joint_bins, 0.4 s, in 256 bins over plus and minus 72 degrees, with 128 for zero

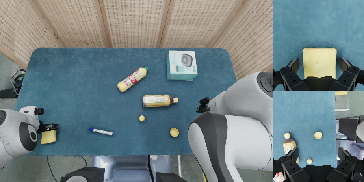R joints -1 -39 0 -154 0 112 46, 324 -255 294, -4 0 -100, -100 3 4, 85. L joints 37 7 0 -165 2 171 -24, 277 454 20, 0 0 -100, 24 -97 0, 85. Camera 222 -16 853, 36 1 -93, 7 -100 1

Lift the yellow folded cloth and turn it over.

128 128 128 128 128 128 128 255 128 128 128 128 128 128 128 95
